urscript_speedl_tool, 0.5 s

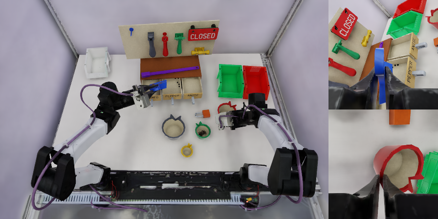R 281 882 438, -49 80 35, -11 -46 88, 7. L -52 685 481, 93 0 36, 26 67 -69, 9. Camera 957, -2 87 49, 100 3 0

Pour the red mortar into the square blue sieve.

speedl(in_tool([-0.002, -0.003, 0.005, 0.00, 0.00, 0.01]), a=5) # right
rq_move(255) # right
speedl(in_tool([0.002, -0.001, 0.001, 0.01, -0.10, 0.00]), a=5) # left
rq_move(255) # left
